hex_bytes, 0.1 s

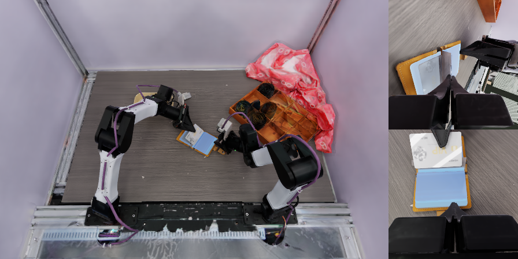R 82 945 465, -76 43 50, 55 0 84, 0. L -20 918 517, 87 49 -11, 45 -86 -25, 1. Camera 966, -1 87 49, 100 2 0

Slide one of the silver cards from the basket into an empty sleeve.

800800800800800800FFF7FD7F77FD800800800FFF
